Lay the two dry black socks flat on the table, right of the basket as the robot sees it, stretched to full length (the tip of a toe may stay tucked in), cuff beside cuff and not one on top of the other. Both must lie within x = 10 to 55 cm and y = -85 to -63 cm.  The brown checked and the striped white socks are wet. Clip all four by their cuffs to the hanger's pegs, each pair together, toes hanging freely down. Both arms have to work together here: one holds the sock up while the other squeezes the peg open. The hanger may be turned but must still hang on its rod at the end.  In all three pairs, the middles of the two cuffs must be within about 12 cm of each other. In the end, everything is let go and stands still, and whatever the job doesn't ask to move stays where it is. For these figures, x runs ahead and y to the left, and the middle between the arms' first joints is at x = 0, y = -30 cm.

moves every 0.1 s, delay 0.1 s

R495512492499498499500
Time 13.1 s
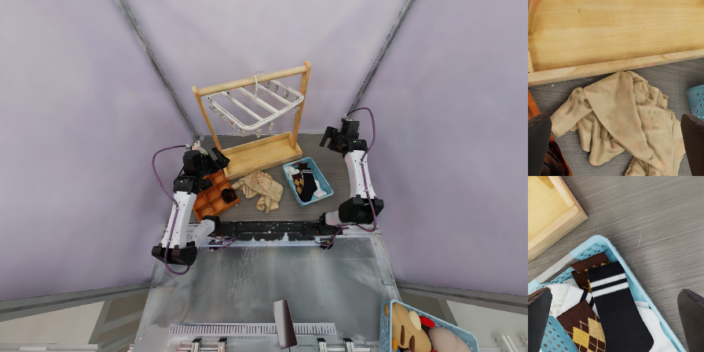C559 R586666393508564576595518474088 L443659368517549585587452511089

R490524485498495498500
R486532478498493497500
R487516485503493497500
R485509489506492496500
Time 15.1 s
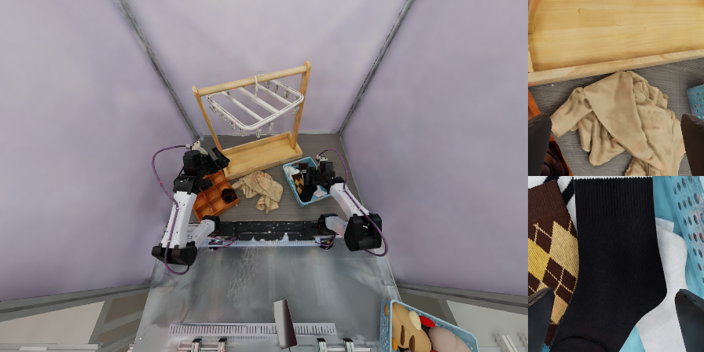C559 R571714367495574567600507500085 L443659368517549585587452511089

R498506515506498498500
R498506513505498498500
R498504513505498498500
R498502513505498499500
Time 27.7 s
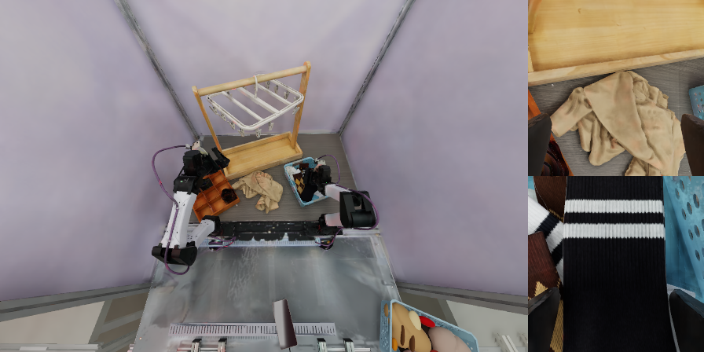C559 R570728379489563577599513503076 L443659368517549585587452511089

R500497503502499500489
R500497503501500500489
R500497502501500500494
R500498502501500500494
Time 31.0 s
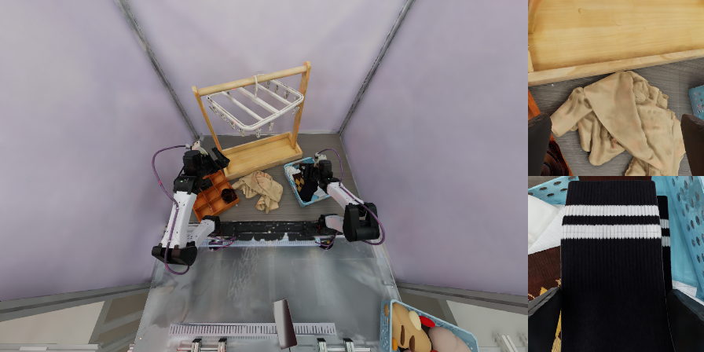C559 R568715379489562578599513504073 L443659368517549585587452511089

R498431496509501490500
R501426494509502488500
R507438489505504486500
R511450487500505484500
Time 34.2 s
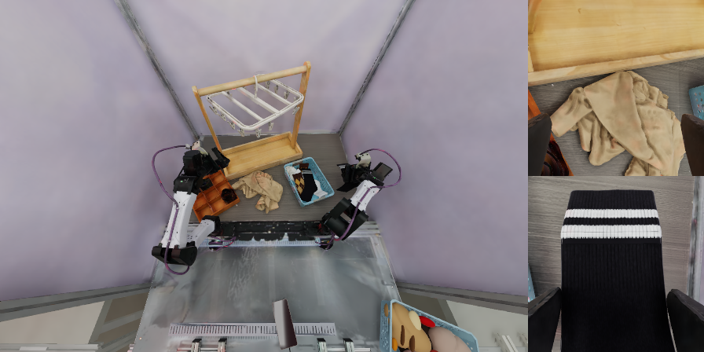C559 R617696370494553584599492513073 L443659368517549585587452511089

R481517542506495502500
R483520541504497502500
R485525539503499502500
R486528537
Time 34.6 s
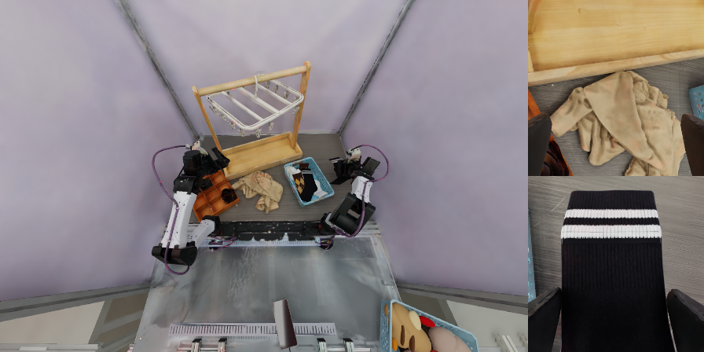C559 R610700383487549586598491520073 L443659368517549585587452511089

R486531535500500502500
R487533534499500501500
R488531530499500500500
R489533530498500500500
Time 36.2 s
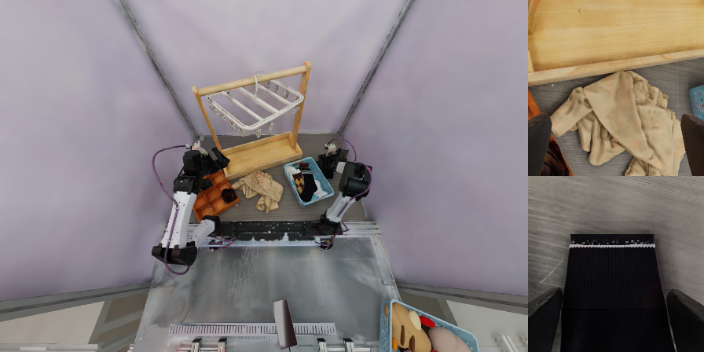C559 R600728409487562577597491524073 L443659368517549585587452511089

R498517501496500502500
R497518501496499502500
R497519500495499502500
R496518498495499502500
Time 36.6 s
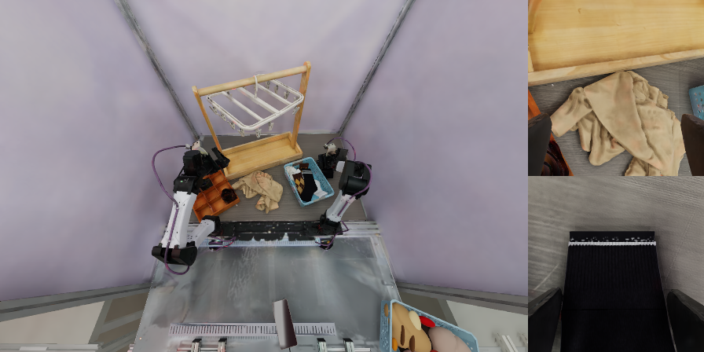C559 R600730410486563576597492524073 L443659368517549585587452511089

R497515497496499502500
R497513496497500502500
R496512495497500502500
R496512495497500502500
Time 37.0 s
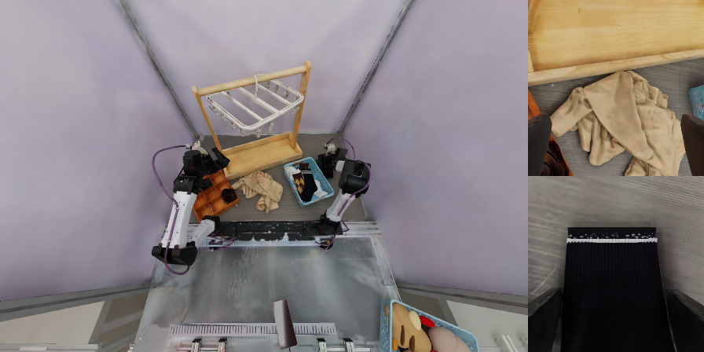C559 R600731410486564576597492524073 L443659368517549585587452511089

R496512495497499502500
R497512495497499502500
R497511495497499501500
R497509496
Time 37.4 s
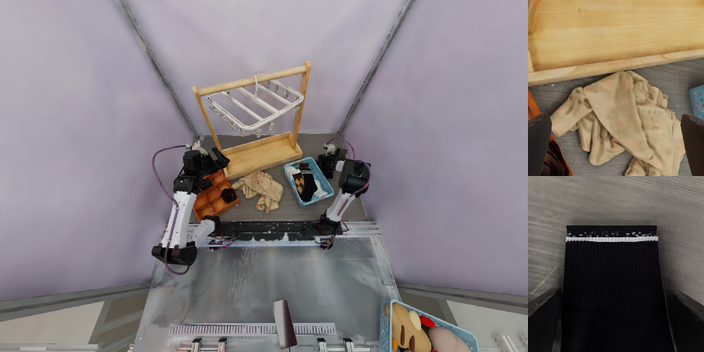C559 R600732410486564575597493524073 L443659368517549585587452511089

R497507496
R497507496
R497506496
R497506496
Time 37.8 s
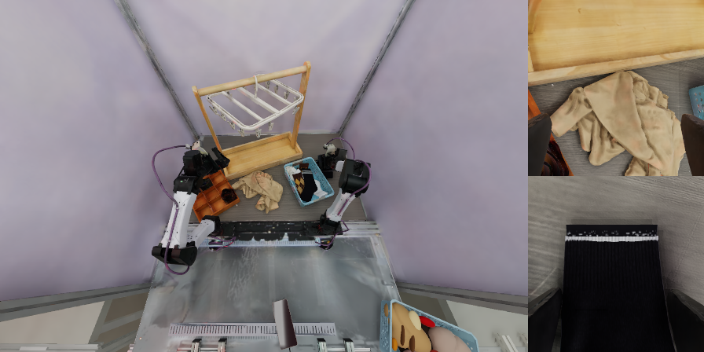C559 R600732410486564575597493524073 L443659368517549585587452511089

R498506496
R498506496
R498506496498500501514
R498505495497500501511
R498503495497500501511
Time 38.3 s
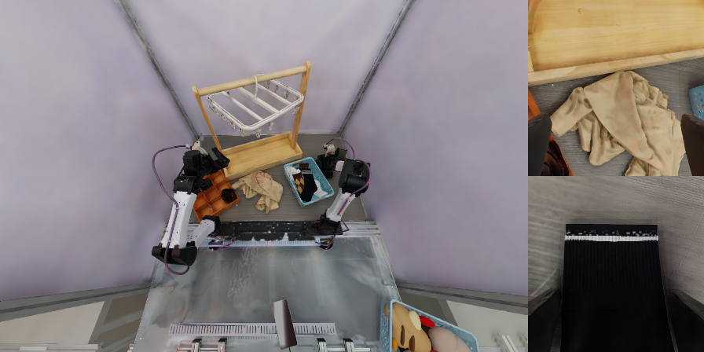C559 R599734410485565575597494524085 L443659368517549585587452511089

R500498496
R500490495492500499500
R501482494487500498500
R501477494480501496500
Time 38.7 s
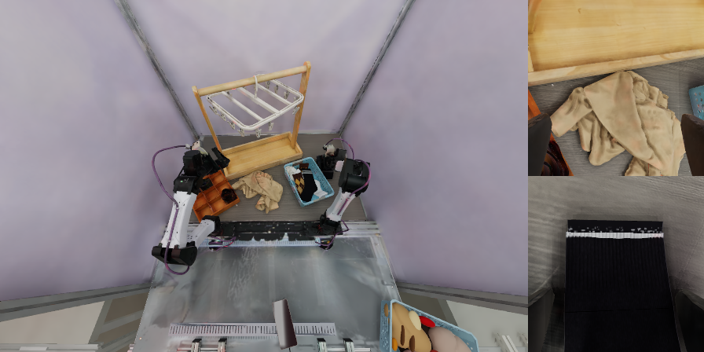C559 R599734409484567572597496525086 L443659368517549585587452511089

R504472497478501494500
R506476498476501493500
R506486494473501494500
R505494489471502494500
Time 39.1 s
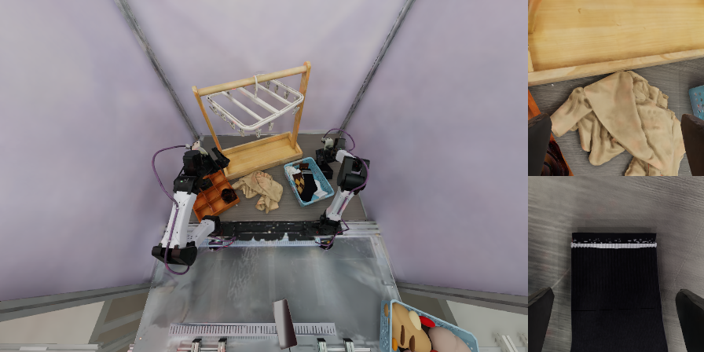C559 R598727413487582556596497527086 L443659368517549585587452511089

R504495487470502494500
R504491487471502493500
R505486488472502493500
R505486486479502494500
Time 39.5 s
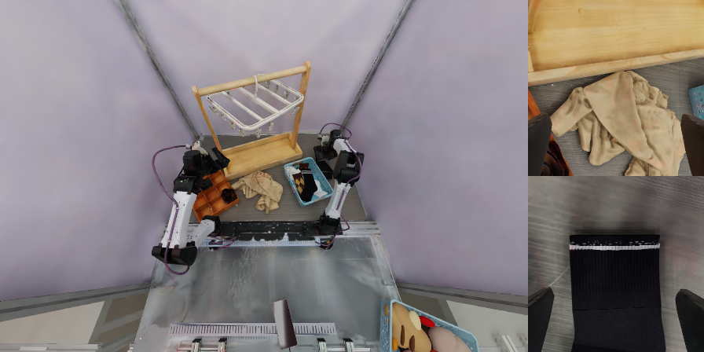C559 R598728414491594532596500528086 L443659368517549585587452511089

R506487483486502496500
R506487481492502497500
R506485489497502498500
R507484496500502498500
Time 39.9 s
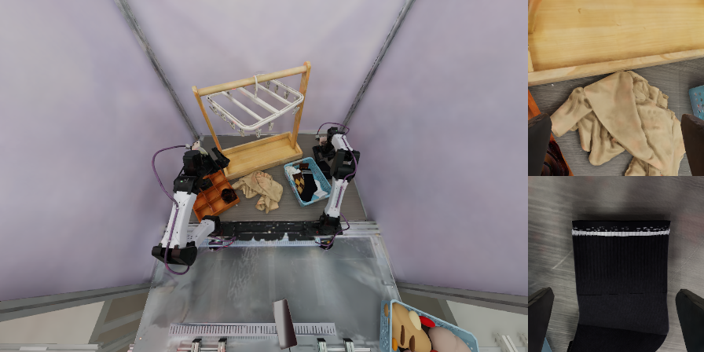C559 R598728410492598520596502528086 L443659368517549585587452511089

R507484499501502498500
R506484501502502498500
R506485504503502498500
R505488503503502499500
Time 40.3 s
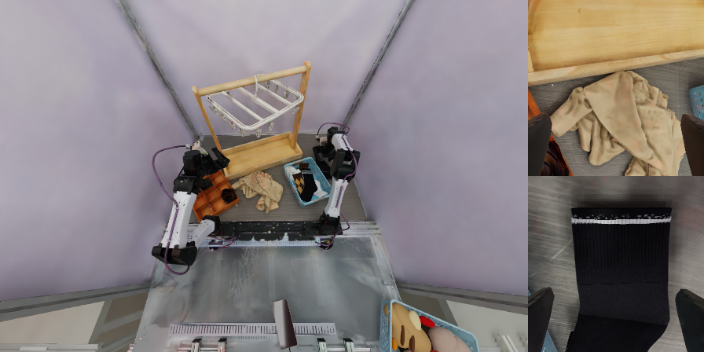C559 R598727409493598518596501527086 L443659368517549585587452511089

R503490502503501499500
R502491502
R501493502
R500496501
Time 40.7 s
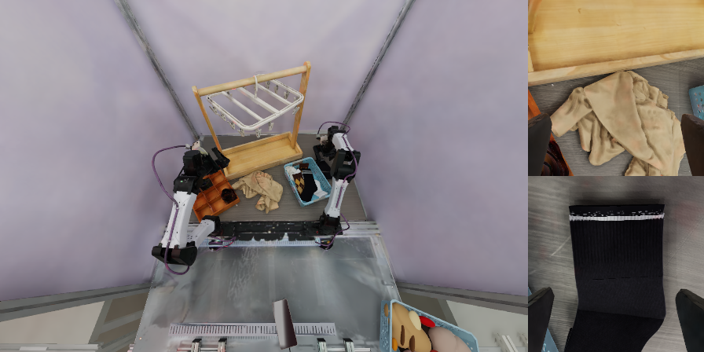C559 R599724409495598520596500527086 L443659368517549585587452511089

hold
R500503500
R500504500
R500503500
R500503500
R500503500
R500503500
R500503500
R500503500
R500503500
R500503500
R500503499
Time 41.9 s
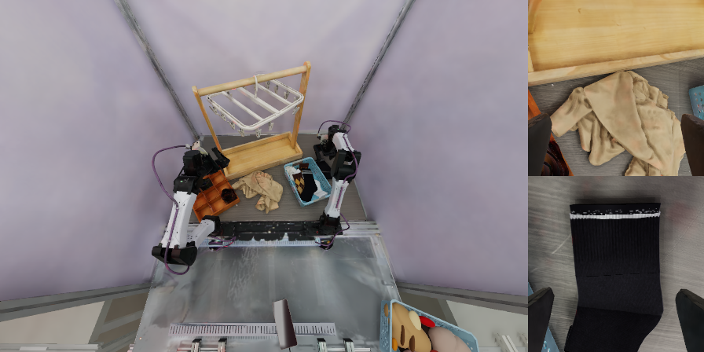C559 R599724410495598521596499527086 L443659368517549585587452511089

R500503499
R500503499
hold
hold
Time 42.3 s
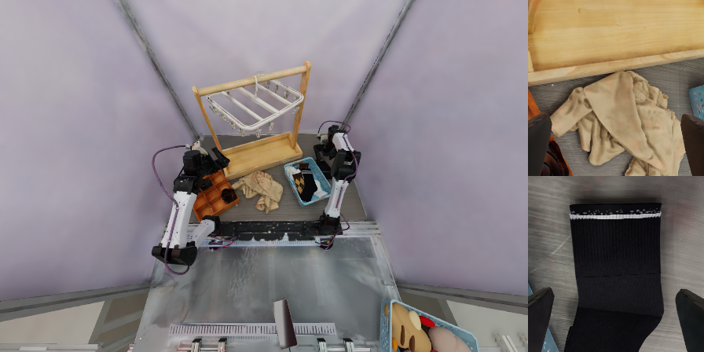C559 R599724410495598521596499527086 L443659368517549585587452511089

R499510502498499500500
R499517504496498499500
R498522506495498499500
R498524507495498498500
R499520506495498498500
R498513506497497498500
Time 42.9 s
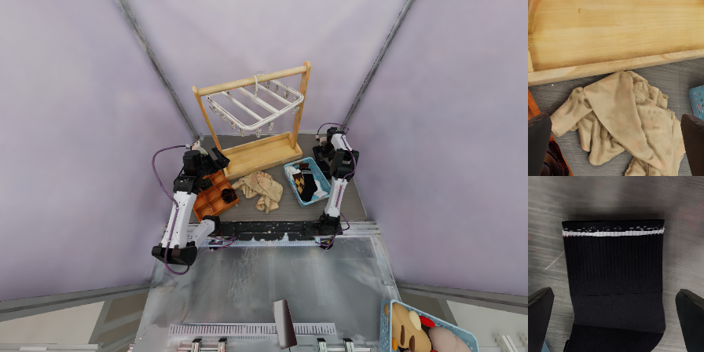C559 R599731410495599516596501527086 L443659368517549585587452511089

R497509507498497498500
R495508504498497499500
R494509504498497499500
R494510504498497499500
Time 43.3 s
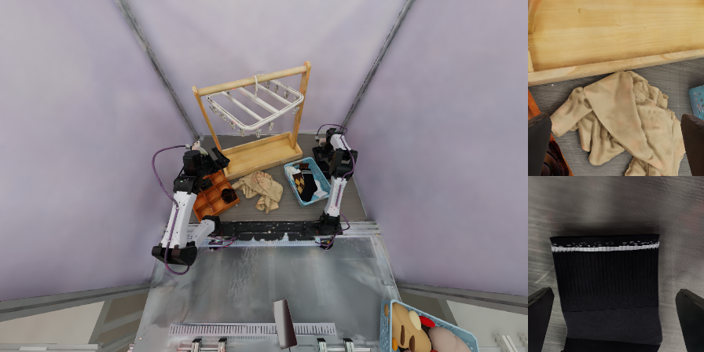C559 R600733411496599515596500526086 L443659368517549585587452511089

R494510505499497499500
R494508505
R495505506
R495504505
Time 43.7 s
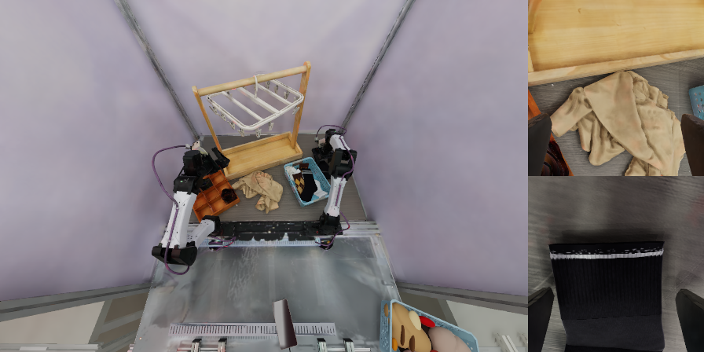C559 R599734411496599515596500527086 L443659368517549585587452511089

R494504504
R494504504
R494504504499497500494
R495504504499498500494
R497502503500498500489
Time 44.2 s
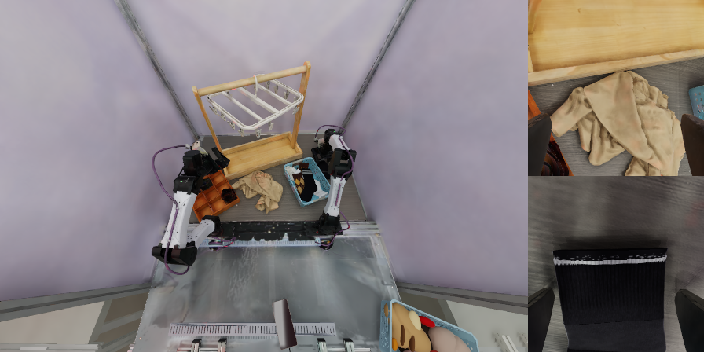C559 R598736412496599515596500528081 L443659368517550585587452511089

R500500499499499500489
R500500498499499500489
R500500498499500500489
R500499498499500500489
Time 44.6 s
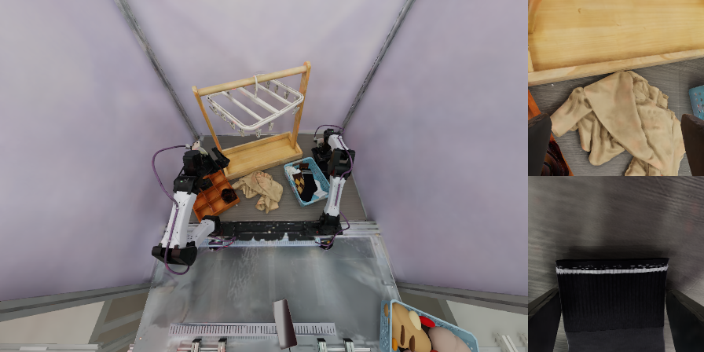C559 R598736412497599515596499529072 L443659368517550585587452511089

R500500498499500500494
R500500498499500500494
R500500499500500500494
R500500499500500500504
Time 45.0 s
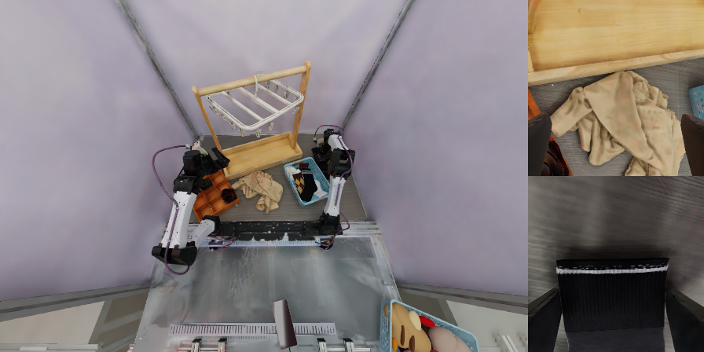C559 R598736412497599514596499529071 L443659368517550585587452511089

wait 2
R500493503502500500500
R500486506505500499500
R500480510507500498500
R500474513510500497500
R500468516512499497500
R500463520514499497500
R500464521514500498500
R501468521513500498500
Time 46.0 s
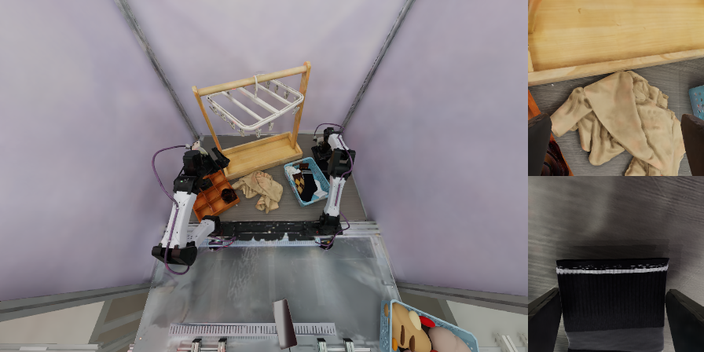C559 R598732414497598518595497530071 L443659368517550585587452511089

R500472522511500499500
R499473524511500499500
R499475525511500499500
R498482519508500500500
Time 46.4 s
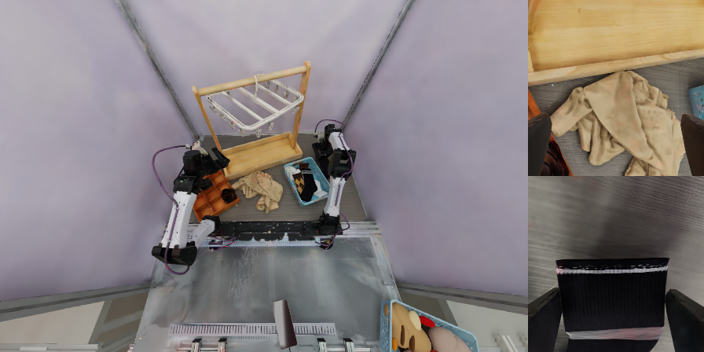C559 R598727419498597525595494530071 L443659368517550585587452511089

R497488515506501501500
R498491514505501501500
R497496511503501501500
R497498510
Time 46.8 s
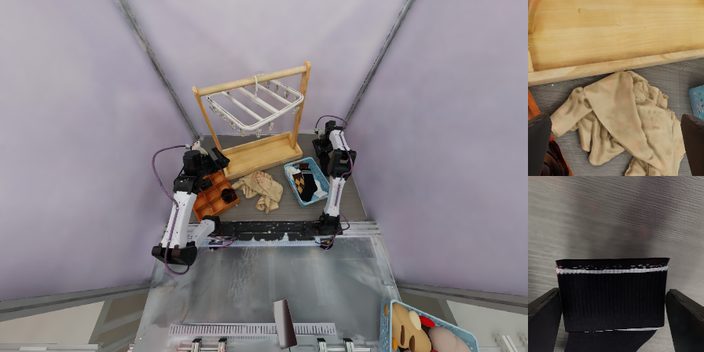C559 R598723424499595531595491529071 L443659368517550585587452511089

R496498510502501501500
R496497510
R496497507
R497497505
